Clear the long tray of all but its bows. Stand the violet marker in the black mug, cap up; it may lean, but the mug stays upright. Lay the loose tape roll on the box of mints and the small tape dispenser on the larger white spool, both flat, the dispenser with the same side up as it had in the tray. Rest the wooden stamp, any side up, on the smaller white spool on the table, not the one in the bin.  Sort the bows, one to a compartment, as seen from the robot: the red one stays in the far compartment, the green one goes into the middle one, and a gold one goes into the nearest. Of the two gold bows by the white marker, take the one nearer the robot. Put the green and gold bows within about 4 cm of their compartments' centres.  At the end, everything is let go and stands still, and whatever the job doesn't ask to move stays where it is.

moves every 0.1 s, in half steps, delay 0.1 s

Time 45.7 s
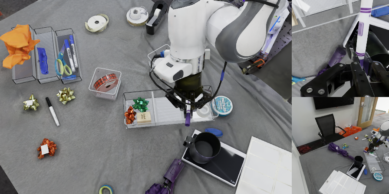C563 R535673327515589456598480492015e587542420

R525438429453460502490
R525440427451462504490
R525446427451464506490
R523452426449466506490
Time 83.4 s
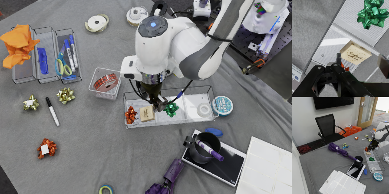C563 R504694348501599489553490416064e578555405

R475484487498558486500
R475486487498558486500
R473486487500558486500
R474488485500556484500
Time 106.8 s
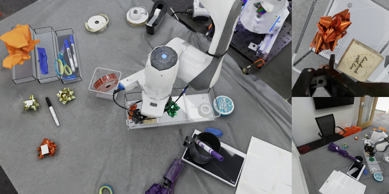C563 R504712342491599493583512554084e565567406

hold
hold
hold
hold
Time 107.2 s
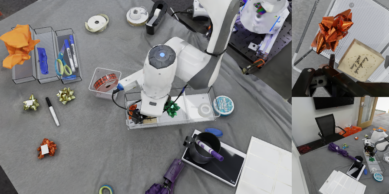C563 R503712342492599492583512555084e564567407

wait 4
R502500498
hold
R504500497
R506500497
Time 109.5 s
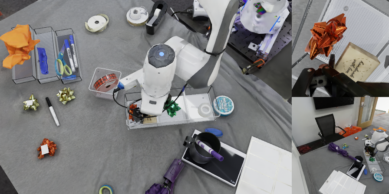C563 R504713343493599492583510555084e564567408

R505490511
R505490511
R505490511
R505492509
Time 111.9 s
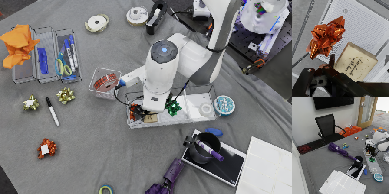C563 R505711345491599491583512555084e565564409

R505432495
R508410499
R508406503500506498478
R511412507499512496478
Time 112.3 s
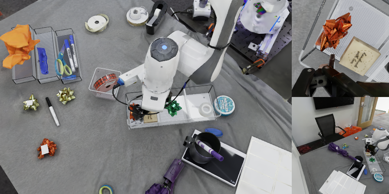C563 R503704342490599491583513555081e567562410

R513436512497526494480
R516460514495540489490
R516476514496550487500
R514482514494556487500
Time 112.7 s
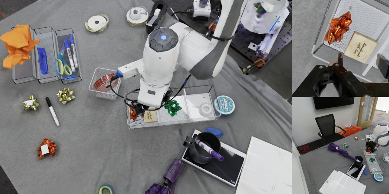C563 R503698342492599490590512542061e570558411

R513484512496558487500
R509482511496560487500
R508482513496560487500
R507480511495560489500
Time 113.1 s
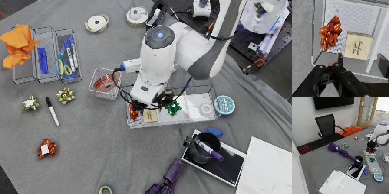C563 R504698342495599488598508520061e570558411

R507480509498560488500
R507480509498560488500
R507480507498558488500
R505480507498558488500
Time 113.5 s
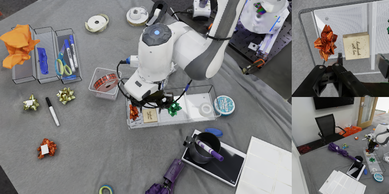C563 R504698343497599486599502488061e571558411

R505480507498560488500
R503478506498560486500
R503478504498560486500
R503478504500560486500
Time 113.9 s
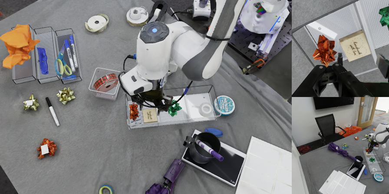C563 R504698343498599485593496464061e571558410

R503480504500560484500
R504482502500558484500
R504482502500558484500
R503482504500558484500
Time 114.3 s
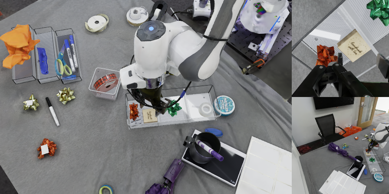C563 R504697343501599484577489438061e572557409

R504484502500560484500
R504484502500560484500
R504484502500560484500
R504486502500560484500
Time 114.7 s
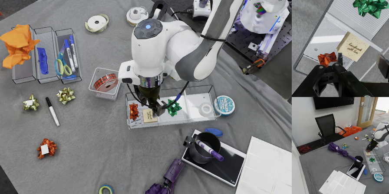C563 R504697343503598483556484419061e573557408

R504486502500558482500
R504488502500558482500
R502488502502556482500
R502488502502554482500
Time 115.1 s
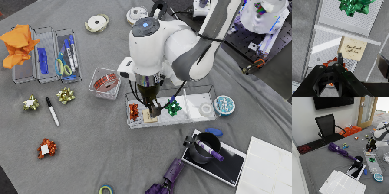C563 R504697343505598481534481408061e573557408

R500496500502544486500
R498504498501534488500
R498520498501522492500
R499534496501516494500
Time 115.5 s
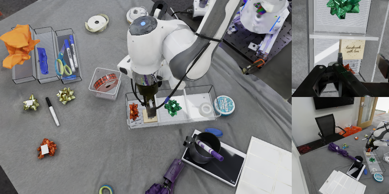C563 R503697343506598480514480403061e573558407

R499532496501510494500
R495534495500508496500
R493532493500508498500
R493524493500506500500
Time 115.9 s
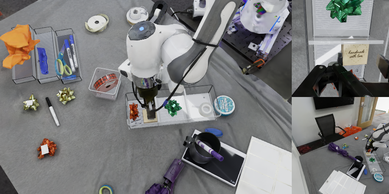C563 R504702343508598481512480403061e572560406

R493522493500506500500
R493520491498506500500
R495516491498506500500
R495518491498506502500
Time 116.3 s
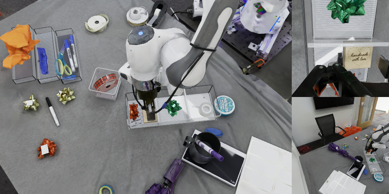C563 R504704343509598482512481403061e571562405

R495518491498506502500
R497518492
R497514492
R495508491
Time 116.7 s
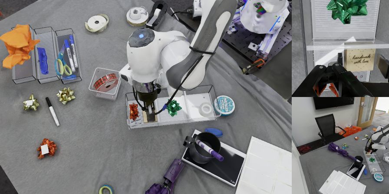C563 R504707343508598482511481402061e570564404

R495504491
R493500491
R495500493
R495500493
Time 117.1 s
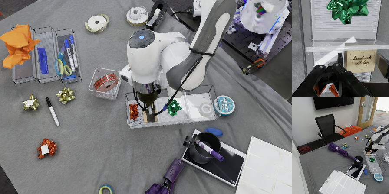C563 R504707343508598482511481402061e570564404

R497500494
R497502496
hold
hold
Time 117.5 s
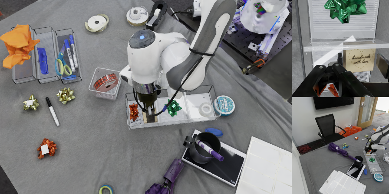C563 R504707343507598481510480402061e569564404

hold
hold
hold
hold
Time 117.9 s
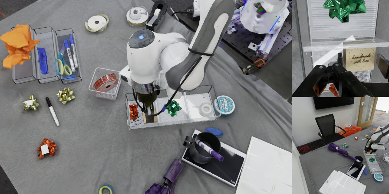C563 R503707342507598480509480402061e569565404

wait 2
R500500498
R500500496
R501502494
R500502496
hold
R500504498
R500506500
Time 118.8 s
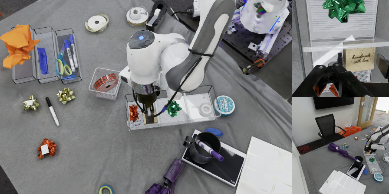C563 R503708341507598480509480403061e569565404

R500508500
R500510500
R500512500
R500512502
R500510502
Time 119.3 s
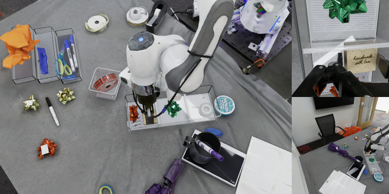C563 R503709341508598480509480402061e568566403

R500510502
R500506502
R500504502
hold
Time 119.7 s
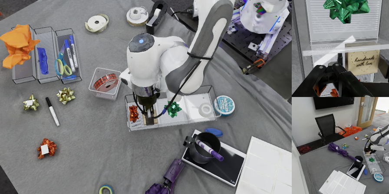C563 R504710341508598481509480402061e568567403

hold
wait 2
R500500502500498500460
R500500502500498500460
R500500504500498500460
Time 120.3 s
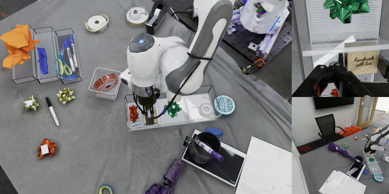C563 R503710341507598481509480402057e568567403

R500500504500498500460
R500500504500498500460
R500500504500498500460
hold
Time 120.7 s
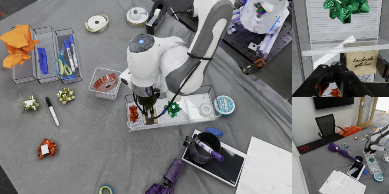C563 R503710341507598481509480402054e568567403

hold
hold
hold
hold
hold
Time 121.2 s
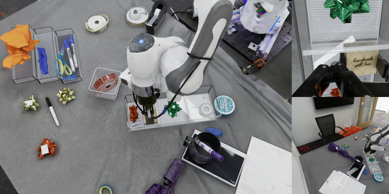C563 R503710341507598480510480403054e568567403

hold
hold
R504500500
R504500500
R504500500
R504500500
R504500500
R504500500
R504500500
R504500500
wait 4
R502492500
R502484502
R500474502
R500464504
R499442506
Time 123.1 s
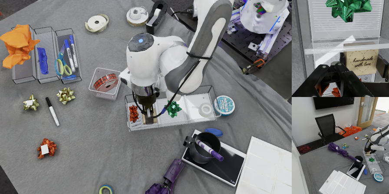C563 R503710342507598480510480403054e568566404

R499424506
R501400510
R500384516
R493376537
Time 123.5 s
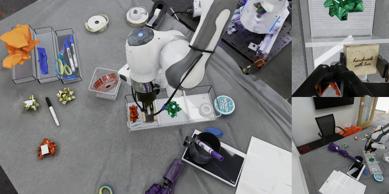C563 R503703341507598480511479403054e570562405

R487376555504500499490
R477396574504498499490
R469418587504496499490
R464438592502492498490
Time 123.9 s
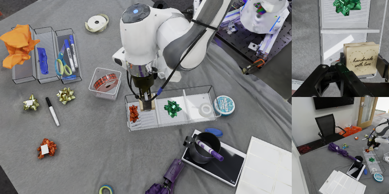C563 R500688347508598480512479403054e575554411

R473456575502492500490
R471466575502492500490
R469470575500492500490
R464470582500490500490
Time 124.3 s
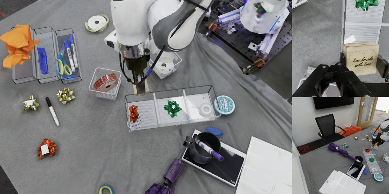C563 R495684360508598481516480403054e575551417

R467470570500492500490
R465472572500492500490
R463474574500492500490
R460476582500492500490
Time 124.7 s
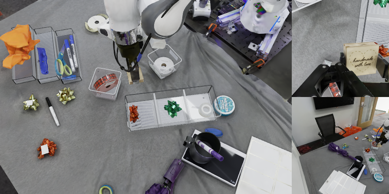C563 R490683371509598481519480404054e573550421

R465476568500494500490
R461476570500492500490
R457476571500492500490
R452476579500490500490
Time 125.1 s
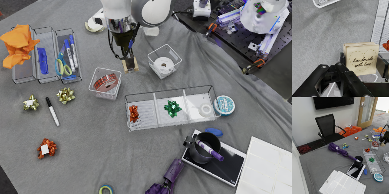C563 R485683382510598482522480405054e572550424

R456478565500492500490
R453480569502492500490
R449482570502490500490
R444484578502490500490
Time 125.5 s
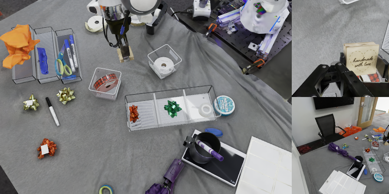C563 R481681393510598482526480406054e570550428

R450488564500492498490
R445492568500492498490
R443494572500490500490
R438494579502490500490
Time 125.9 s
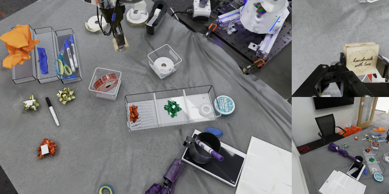C563 R476681404511598482529479407054e568551431

R445494566502492500490
R445494568502492500490
R443494570502490500490
R438494579502490498490
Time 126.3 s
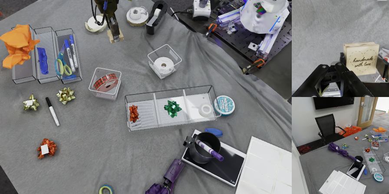C563 R471681414511598482533480408054e564553434

R445492568502492498490
R443496572500492500490
R441498573502490500490
R437498583502488500490
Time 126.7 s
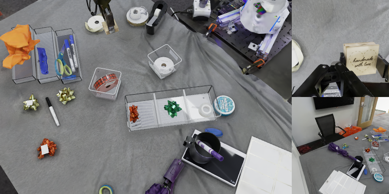C563 R466681424512598483535479409054e561556437

R445498568502490500490
R443504570502490498490
R443510572502490498490
R438516581502490498490
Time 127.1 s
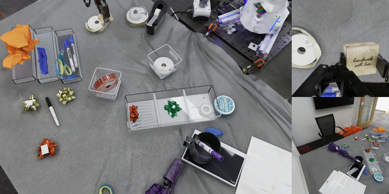C563 R461682434513598483539479410054e557560440

R443514568502492500490
R443522568502490500490
R446524562502490500490
R448524558502490500490
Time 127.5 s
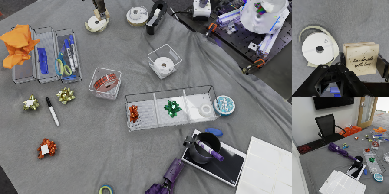C563 R456685445514598483542479412054e553565444

R451522554502490500490
R458516545502492500490
R461514536502494500490
R466510528502494500490
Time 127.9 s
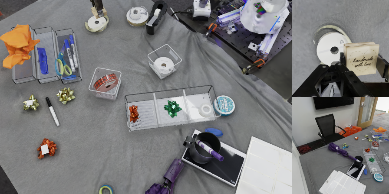C563 R452690453514598483545479413054e548571447

R469508522502494500490
R471506521
R473504521
R473504521
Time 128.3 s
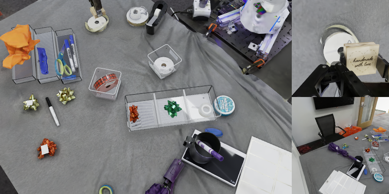C563 R450692455514598484546479414054e547574448

R475502521502494498490
R476500517
R478498511
R479496507
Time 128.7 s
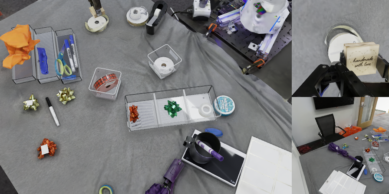C563 R449694457515598484547479414054e546577449

R481494506
R483492506
R483490506
R485490506
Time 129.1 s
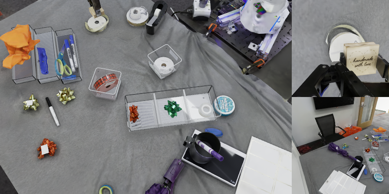C563 R448694457515598484547479415054e545578449

R485492506
R489496505
R494500503
hold
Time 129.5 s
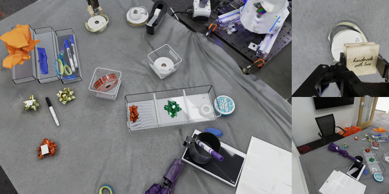C563 R446693458515598485548479415054e545579449

hold
hold
hold
R502498500
